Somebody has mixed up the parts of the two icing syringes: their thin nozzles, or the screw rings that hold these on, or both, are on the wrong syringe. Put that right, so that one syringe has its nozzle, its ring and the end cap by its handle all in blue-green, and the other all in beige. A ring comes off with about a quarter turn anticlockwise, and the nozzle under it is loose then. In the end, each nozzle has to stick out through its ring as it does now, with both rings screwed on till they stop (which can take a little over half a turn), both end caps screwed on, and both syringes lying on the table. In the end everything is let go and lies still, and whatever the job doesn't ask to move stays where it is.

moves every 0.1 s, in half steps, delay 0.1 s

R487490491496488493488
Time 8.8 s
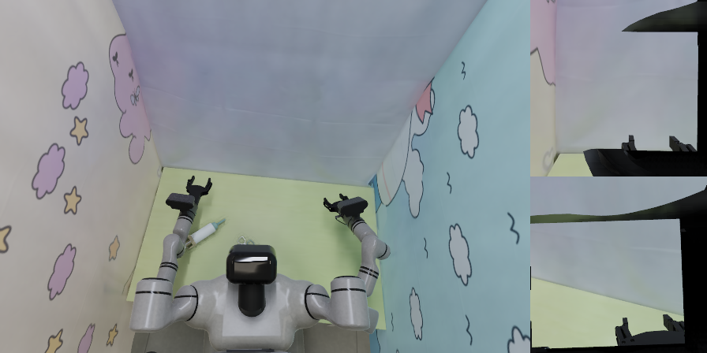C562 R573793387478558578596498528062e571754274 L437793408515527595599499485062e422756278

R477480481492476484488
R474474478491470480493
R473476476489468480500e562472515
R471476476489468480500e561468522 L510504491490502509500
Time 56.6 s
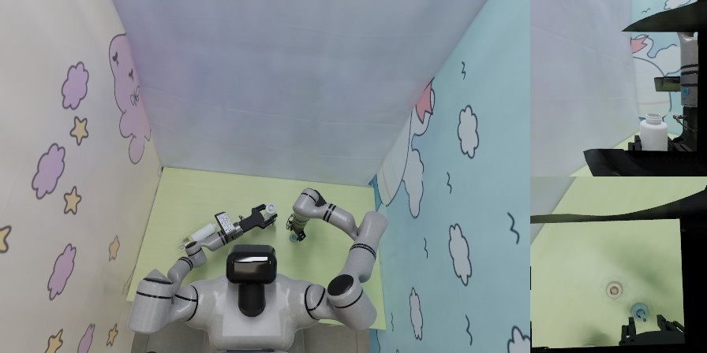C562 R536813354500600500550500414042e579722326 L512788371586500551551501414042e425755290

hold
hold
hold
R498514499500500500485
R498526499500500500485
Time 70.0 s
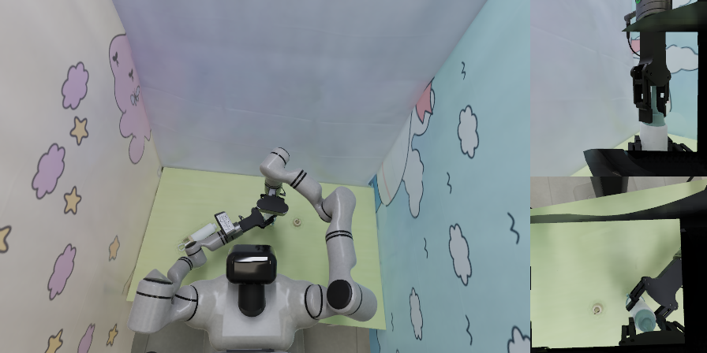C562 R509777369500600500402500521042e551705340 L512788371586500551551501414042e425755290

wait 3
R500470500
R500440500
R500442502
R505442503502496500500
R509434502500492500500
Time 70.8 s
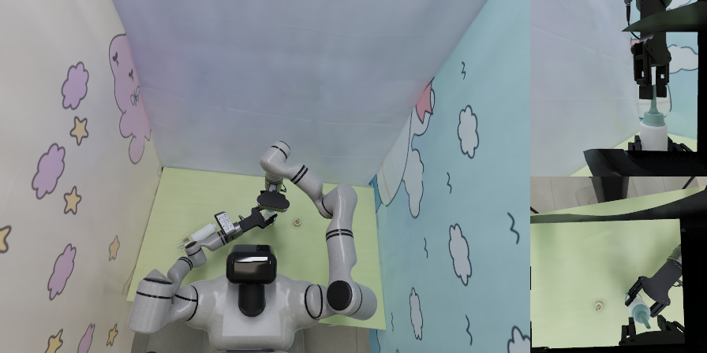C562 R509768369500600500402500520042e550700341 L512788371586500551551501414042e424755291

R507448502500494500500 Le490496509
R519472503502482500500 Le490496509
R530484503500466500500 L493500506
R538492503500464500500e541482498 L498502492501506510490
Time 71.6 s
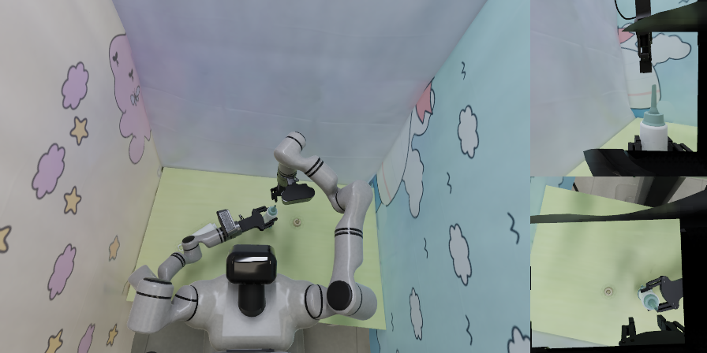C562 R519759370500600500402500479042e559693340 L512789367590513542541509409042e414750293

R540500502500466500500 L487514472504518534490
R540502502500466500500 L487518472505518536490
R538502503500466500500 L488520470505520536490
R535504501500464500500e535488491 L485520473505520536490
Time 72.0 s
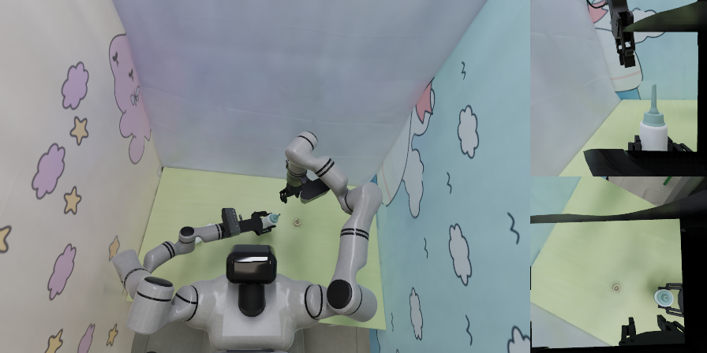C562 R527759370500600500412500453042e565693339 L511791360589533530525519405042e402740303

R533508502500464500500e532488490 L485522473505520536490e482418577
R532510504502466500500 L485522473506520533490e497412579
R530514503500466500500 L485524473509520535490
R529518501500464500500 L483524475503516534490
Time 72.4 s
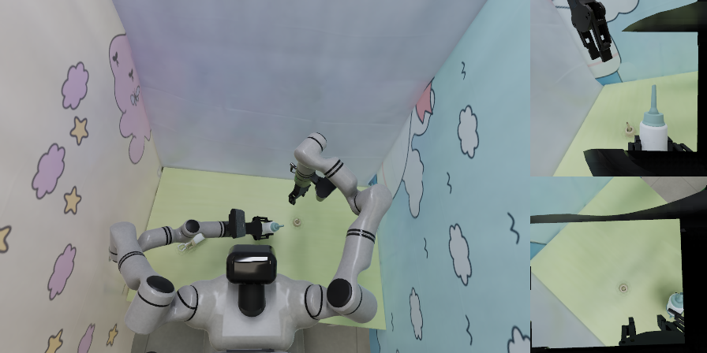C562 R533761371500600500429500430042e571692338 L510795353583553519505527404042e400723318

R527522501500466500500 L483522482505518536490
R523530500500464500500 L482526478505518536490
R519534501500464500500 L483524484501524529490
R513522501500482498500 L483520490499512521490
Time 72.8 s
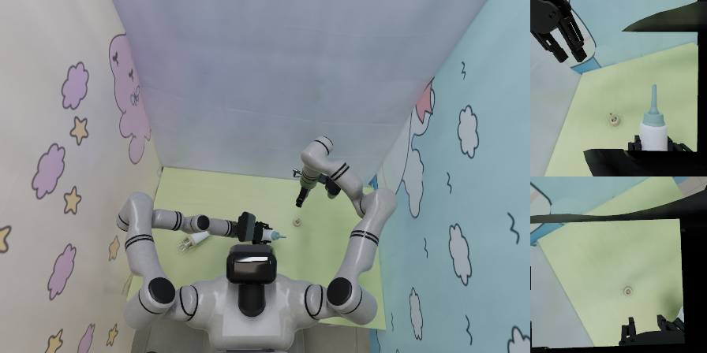C562 R538766371500600500451500413042e575695336 L509799348571569509485527405042e410705333

R504508499 L485514498505504513490
L490510494509498510490
R504522501500484500500 L488520485509504520490
R506544500500466500500 L484530471511516534490e498546490
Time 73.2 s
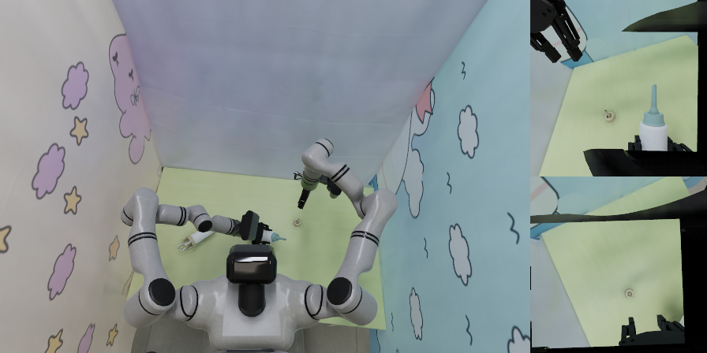C562 R539768371500600500458500409042e575696336 L508800347567574506481525405042e414703335

R506558499500464500500 L481536468513522542490e516546496
R501562498500464500500 L471546466508520539490
R500566498500464500500 L478542454501520537490
R500566498500464500500 L487534458501520535490
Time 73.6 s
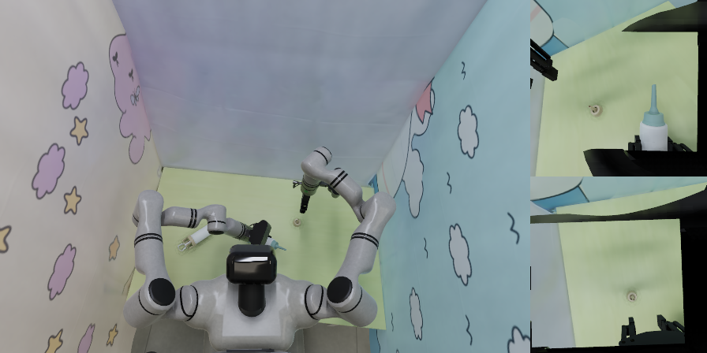C562 R540780371500600500484501401042e577702335 L506806342547588505462526411042e420708336

R500566498500464500500 L483536457501520535490e573510510
R501566498498464500500 L480536455499520535490e573520502
R500566498498464500500 L480538454499522537490
R500566498500466500500 L484534453499522537490
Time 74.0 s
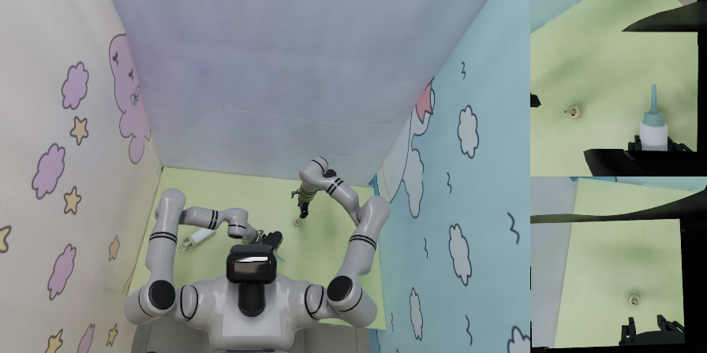C562 R540793371500600500513500401042e576709333 L505812337525597504446517418042e435709338

R499560496500468500500 L482530455498520533490
R501550496500472500500 L481524459499518529490e564518484
R500542498500478500500 L480520468498514525490e551520483
R500524500500490498500 L483514475498508515490
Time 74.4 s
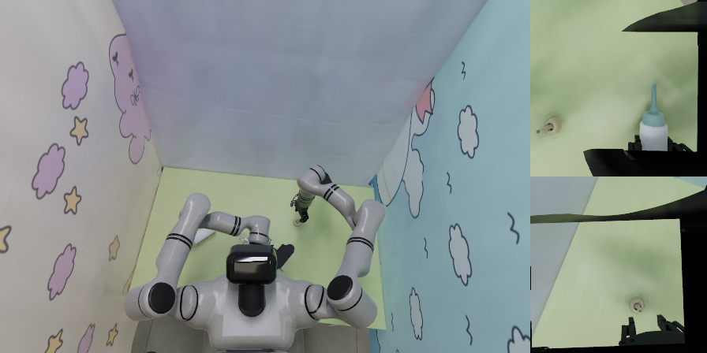C562 R540805371500600501535501406042e575714332 L504816332506600504434507425042e451711336

R500518500500492498500 L485518481498504509490
R500518500500488500500 L484524486498504509490
R500520498500488500500 L482526488496504509490
R502518500500492500500 L484522487496504507490
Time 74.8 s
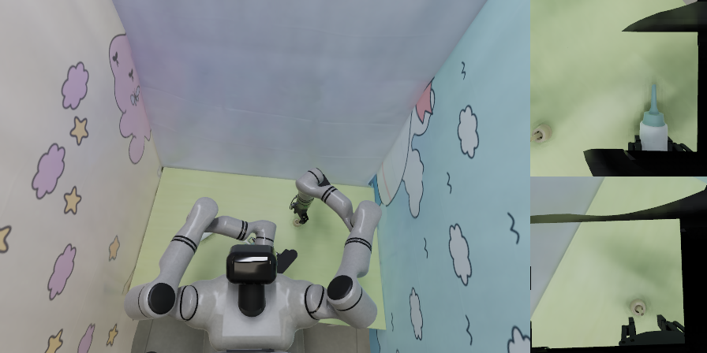C562 R540809371500600500543500410042e573716332 L504819330501600504432504427042e456713334

R502514500500492500500 L482520488498504507490
R502514500500494500500 L484518487498504507490
R502514500500494500500 L485518489498504507490e502516493
R502514500500492500500 L485516489498504507490e502518493
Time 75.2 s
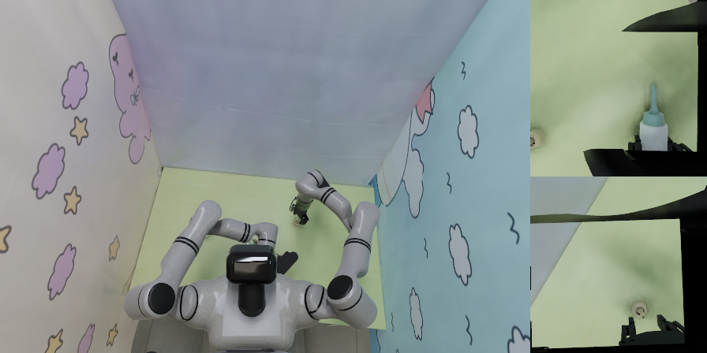C562 R540812371500600500548501412042e573717332 L504822329499600504431503428042e457715332

R502510500 L482516488495502505490
R501506498 L485510489
L485506491
L487504491
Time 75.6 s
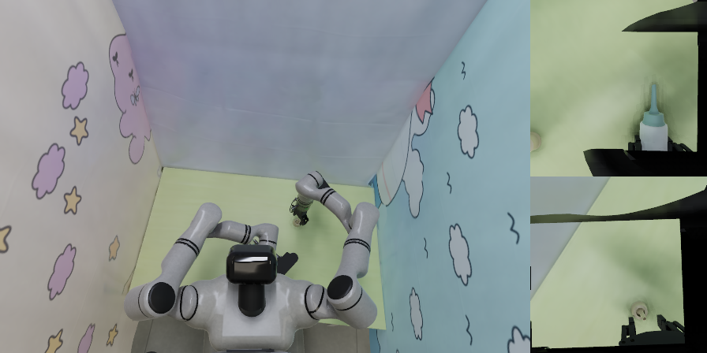C562 R540813371500600500550501413042e573718332 L504824329498600504430502428042e458718331

L487504491
L485504491
L489502497
L494502500
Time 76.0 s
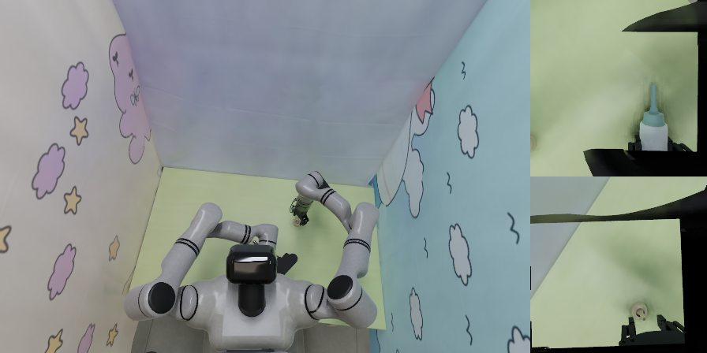C562 R540813371500600500550500414042e573718331 L502824328497600503430500429042e458718331

hold
hold
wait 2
L500500500500500500521
L500500500500500500521
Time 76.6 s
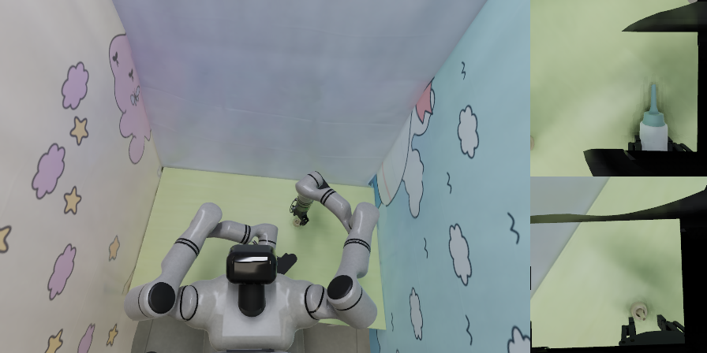C562 R540813371500600500550500414042e573718331 L502824328496600503430499429042e458717332

L500500500500500500518
hold
hold
hold
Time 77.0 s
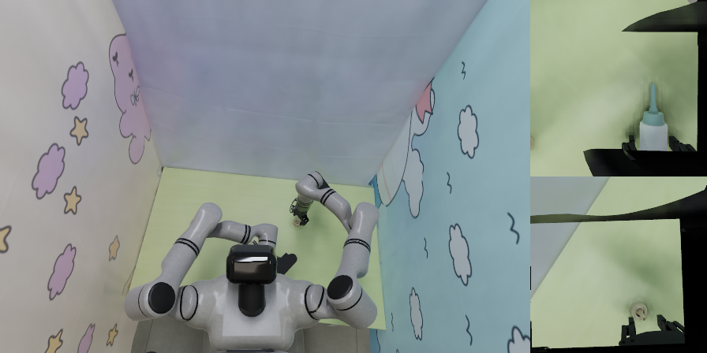C562 R540813371500600500550500414042e573718331 L502824328497600503430499429061e457717332

hold
L502466500
L501430498
L492428508502494500500
L478440518502486501500
L461466526502474501500
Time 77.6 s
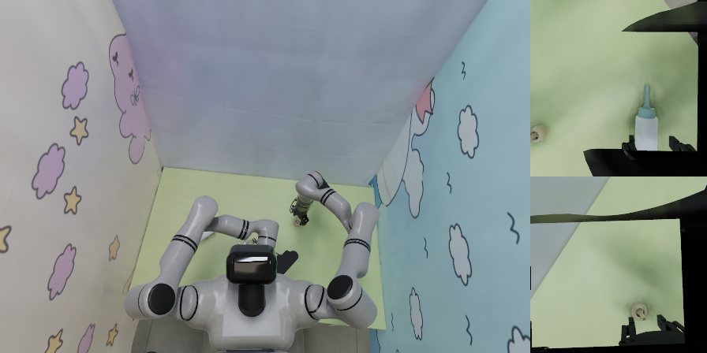C562 R540813371500600500550500414042e573718331 L501812327497600502432499427061e455711335

L450486531502466500500
L440498534500464502500
L443500535500464500500
L442500533500464500500
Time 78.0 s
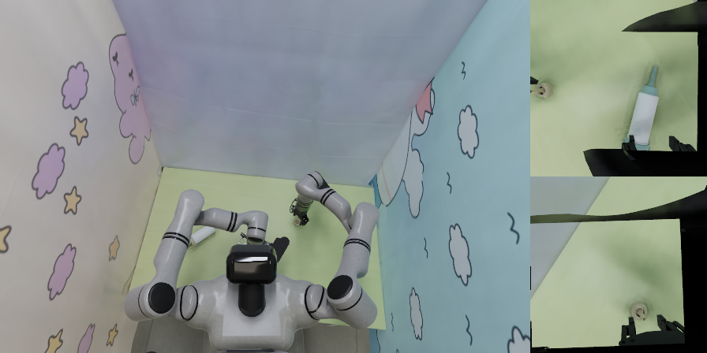C562 R540813371500600500550500414042e573718331 L491809333496600502451500413061e446708337

L442500533500462500500
L444500533500462500500
L444500531500464500500
L443500529500464500500
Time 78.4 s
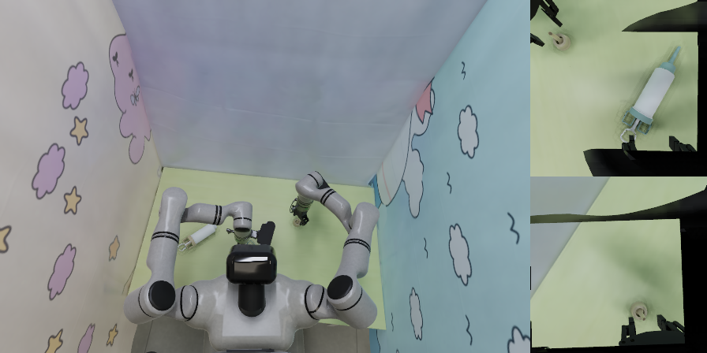C562 R540813371500600500550500414042e573718331 L480809340495600501476500403061e434708338

L444500531500462500500
L444500531500462500500
L444500531500462500500
L444500531500462500500e451508486
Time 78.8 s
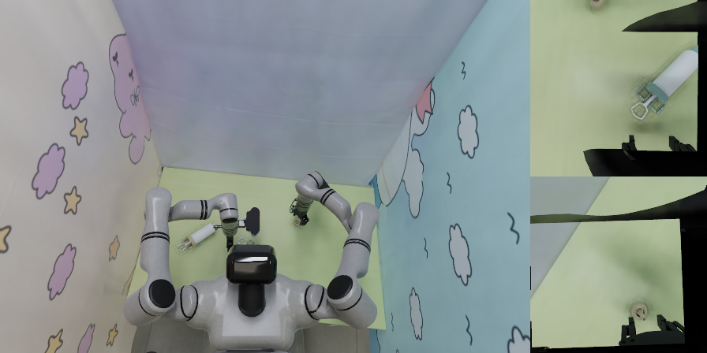C562 R540813371500600500550500414042e573718331 L469810346495600499503500400061e424707337

L444498531500462500500e453508485
L438502530500462502500
L439500530500462500500
L467500517500478500500
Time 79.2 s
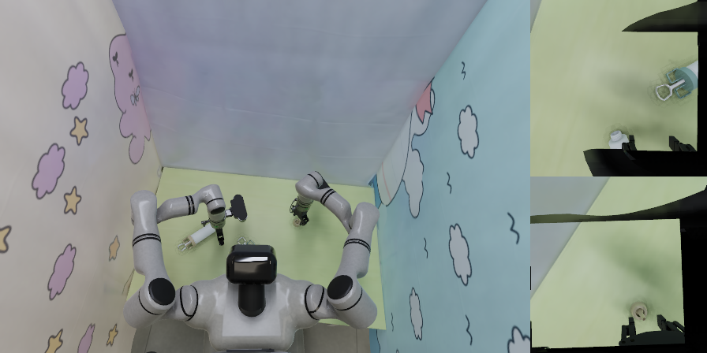C562 R540813371500600500550500414042e573718331 L457809352495600498530500405061e416708335

L471500516500480500500
L469500516500478500500
L462500520500476500500
L480500509500486500500
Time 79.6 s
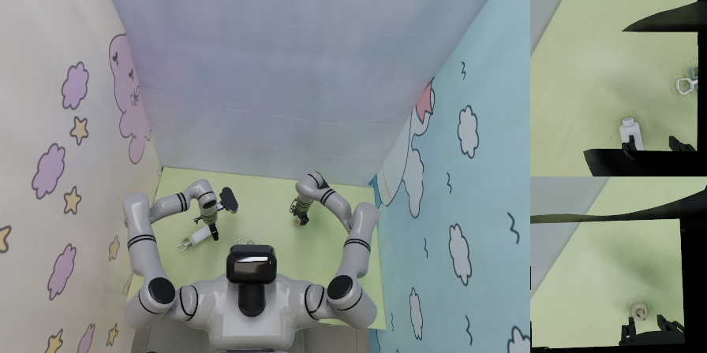C562 R540813371500600500550500414042e573718331 L450809356496600498545500411061e412707333

L484500508500490500500
L484500508500490500500
L482500509500488500500
L487500505500490498500
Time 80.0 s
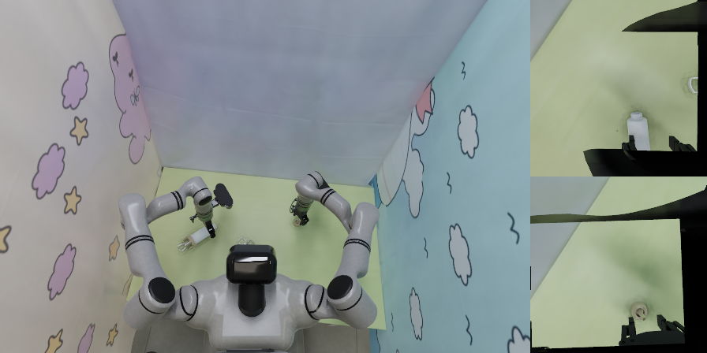C562 R540813371500600500550500414042e573718331 L447809358496600497552500414061e410707332

L487500507500490500500
L487502507500492500500
L489500505500492500500
L489500505500492500500
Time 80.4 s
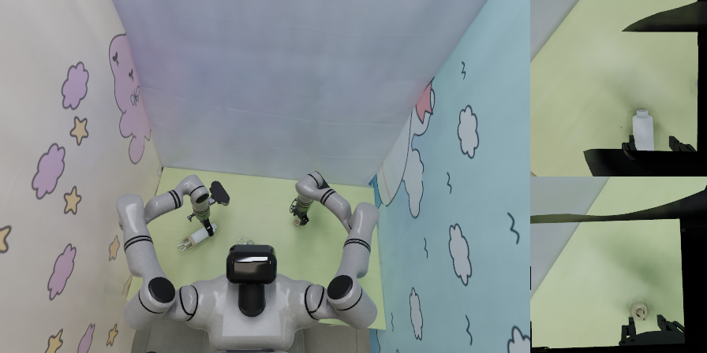C562 R540813371500600500550500414042e573718331 L444809359496600497557500418061e409707332

L493500504
hold
hold
hold
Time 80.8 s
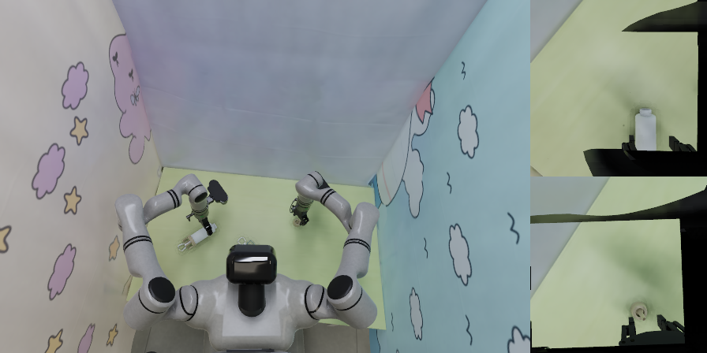C562 R540813371500600500550500414042e573718331 L443809360496600497559500419061e408707331

hold
R500500500500500500484 L500514498
R500500500500500500484 L498530499500498500500
R500500500500500500490 L499542494
L500544494
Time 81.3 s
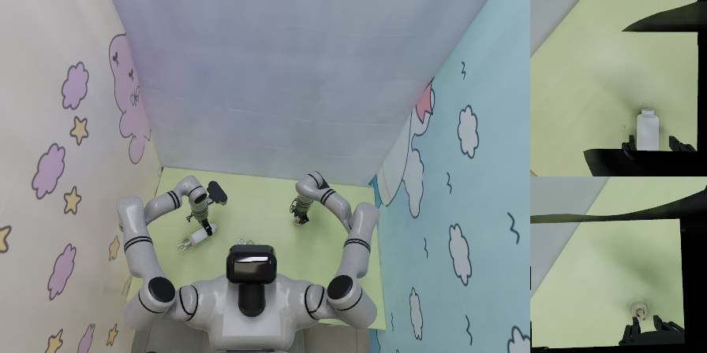C562 R540813371500600500550500414028e573718331 L442813360496600497560500420061e408709331

L503530495
R500514500 L503524495
R500524502 L503522497
R500526498 L501522496
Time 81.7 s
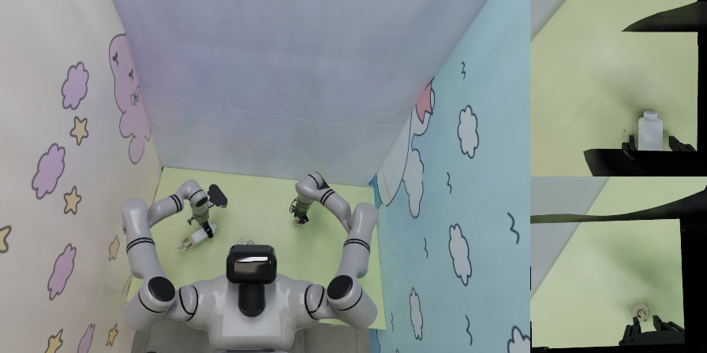C562 R540815371500600501550501413027e572719331 L442819360496600497560500420061e410713330

R500522498 L501520498
R500518498 L501516498
R502514500 L503514497
R500514500 L501512498
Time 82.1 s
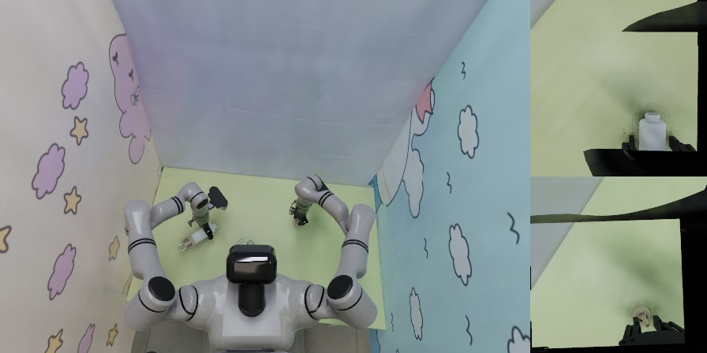C562 R540819371500600501550501413027e571721331 L442822360496600497560500420061e411715330

R502514500498498499500 L501512498
R500514498 L501512498
R496508499 L501510498
R498504499 L501506498
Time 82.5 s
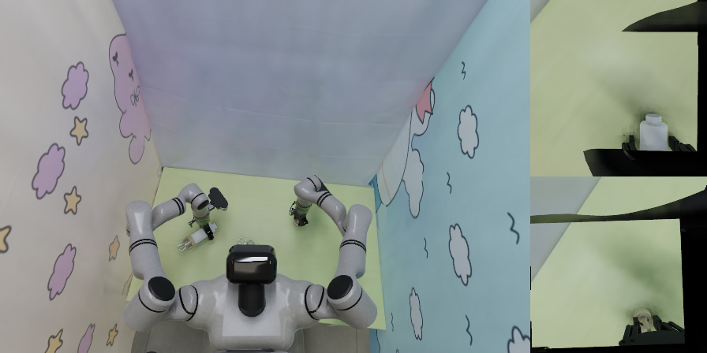C562 R540821371500600500551499414027e569722331 L442824359496600497560500420061e411716330

hold
hold
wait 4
R500500500500500500474 L500500500500500500460
R500500500500500500474 L500500500500500500460
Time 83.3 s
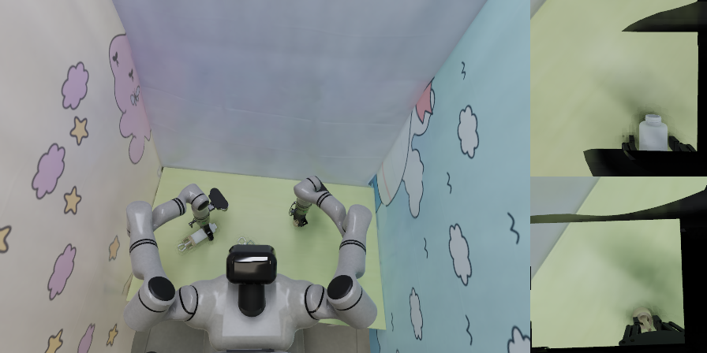C562 R540822371500600500551499414021e569722331 L442825359496600497560500420055e411717330

R500500500500500500486 L500500500500500500460
R500500500500500500494 L500500500500500500460
R500500500500500500494 L500500500500500500460
R500500500500500500494 L500500500500500500460
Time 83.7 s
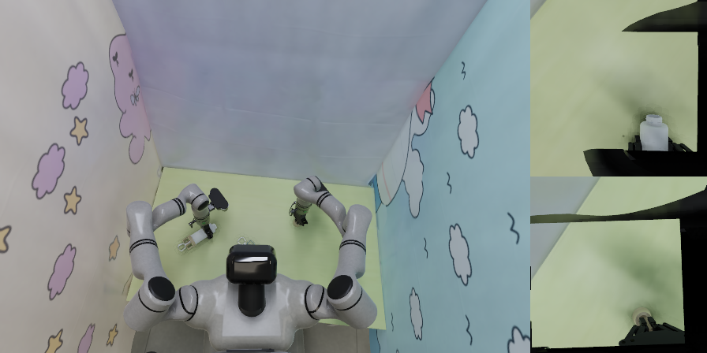C562 R540822371500600500551499414007e569722331 L442825359496600497560500420041e411716330

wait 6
L502478501
L507458504500500498490
L528454522506500490490
L545462530511500485490
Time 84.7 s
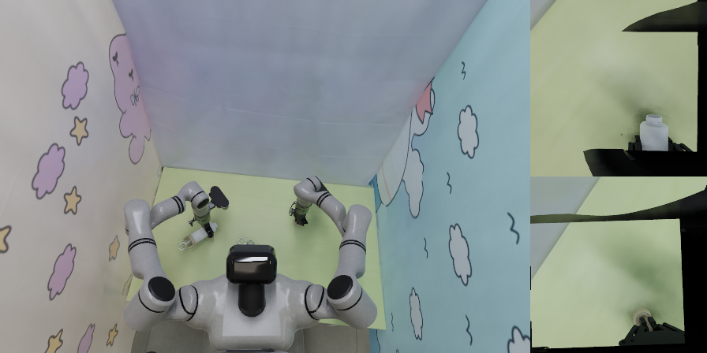C562 R540822371500600500551499414007e569722331 L444820360498600497560499420041e410714330

L534478520508500490490
L536484520509500487490
L552480526512502482490
L562478532514502480490
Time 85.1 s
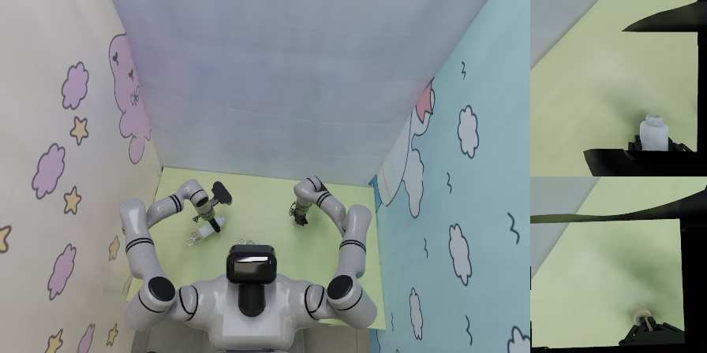C562 R540822371500600500551499414007e569722331 L454815365508600504559499419041e409713330

L534486520509500487490
L535484516509500487490
L549478523512500482490
L558474526514500480490e488518486
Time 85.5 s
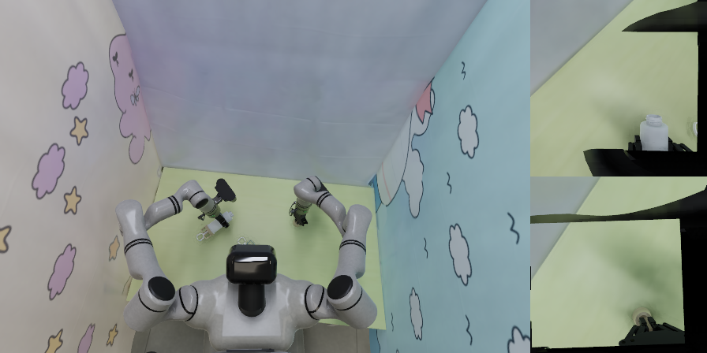C562 R540822371500600500551499414007e569722331 L463812369520597512558498419041e407713329

R500470500500494500494 L555476521515500478490e485522483
R500440500500490500494 L560478516514502476490
R501438506502490500494 L550480516514502480490
R503438505502490500494 L543480516512502482490
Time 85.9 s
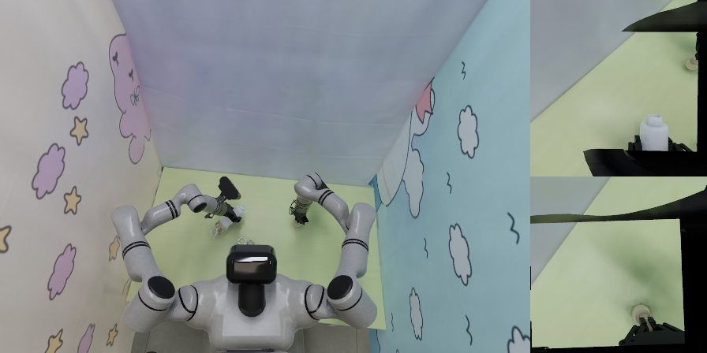C562 R540815371500600499555499417007e571718332 L476807374535591522557498418041e405717326

R500430502500490500494 L546480509512502481490
R503424505500488500494 L548478511514500480490
R503452505502492501494 L530488505507500488490
R501452504502492501494 L528488503509502485490
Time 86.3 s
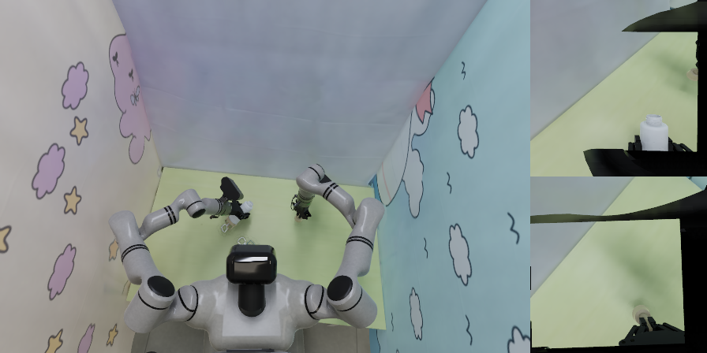C562 R540802371500600500562500422007e574711333 L484803376546584529556498417041e403720323

R502436500500490500494 L535482508512500481490
R501422504500488500494 L541480506514500480490
R501450504500492500494 L530486503509502487490
R501452504502492500494 L527488499507502486490
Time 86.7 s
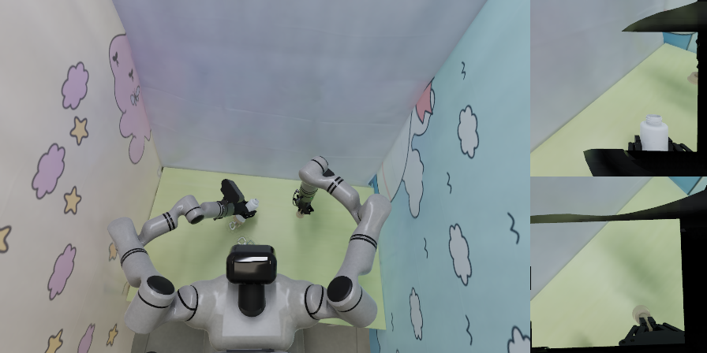C562 R540790371500600500567500426007e576705334 L491800378556575535555498417041e401724319

R500436500500488500494 L531484500510500481490
R499424504502488500494 L535484499512500481490
R500450502502492500494 L525488500509502487490
R490452501500488500494 L524488498509502485490
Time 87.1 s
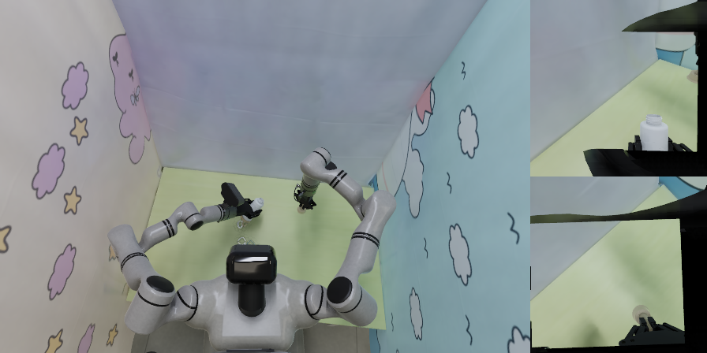C562 R540778371500600500573500431007e576698335 L497797378564566540554498416041e401729315

R481440499500484500494 L526486497512500481490
R474428504502482501494 L530486495511500479490
R486454502500490500494 L518492498507500488490
R467472500500488500494 L516490500507500486490
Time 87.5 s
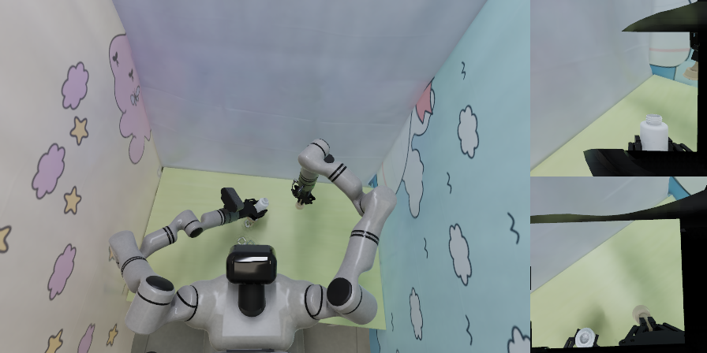C562 R537767371500600500580500440007e573693337 L502794377572554544553498415041e401732312

R444478498500480500494 L522486497512500481490
R427476496500474502494 L520482499514500480490e504494509
R458486496500484500494 L515486500509500487490
R455494495500486500494 L514486498511502487490
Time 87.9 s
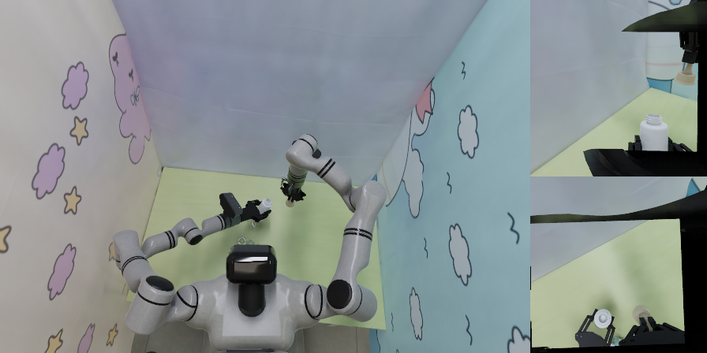C562 R526763371500600500587500451007e566690339 L506793376577543547553497415041e401732313

R445498495500484498494 L516488496512500482490
R437500495500482500494e445508510 L515488494513500484490
R450500498500486500494e456508505 L515486494509500485490
R464508497500490500494 L513492493509502485490e518516499
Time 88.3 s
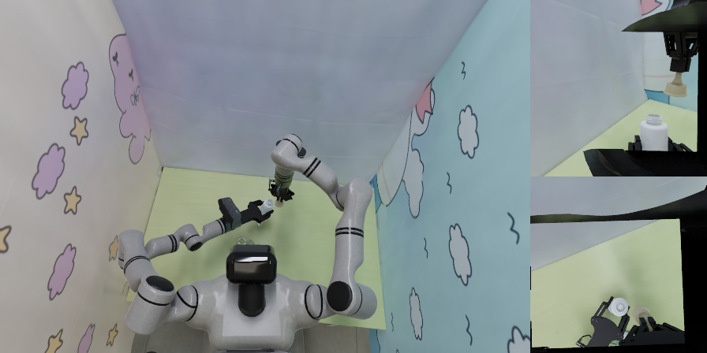C562 R516762370500600500592500460007e557690340 L508791375581530550552499415041e403734313

R473512499500492500494 L513492493510502483490
R481514499500494500494 L512492491511502485490
R483512498 L512492491507502488490
R487510499500496500494 L509494494506500490490
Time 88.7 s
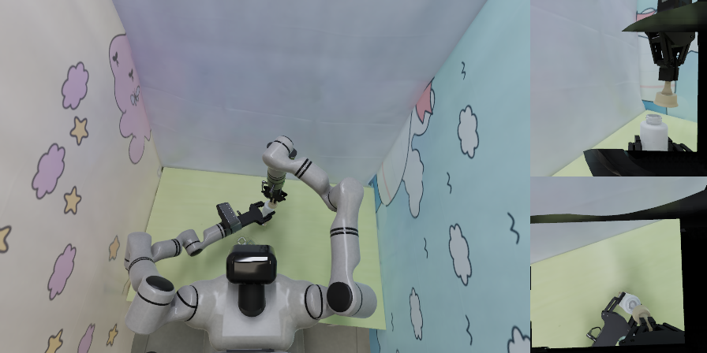C562 R511765370500600500594500465007e553691341 L510790374584519550551499414041e407737312

R490506501 L507494494504500493490e510520481
R496502501 L506496490506500490490e517528477
L505498488511502485490
L509496485510502483490
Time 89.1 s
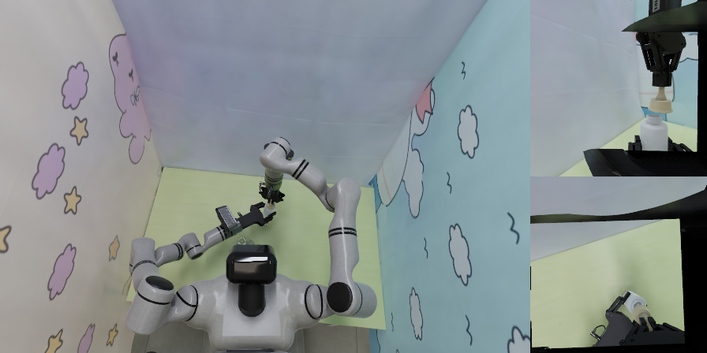C562 R509766370500600500594500466007e551692341 L511789373585511551551500414041e410741309

L513490486510502483490
L510494491506502490490e527522483
L507496494e507512488
L503500495
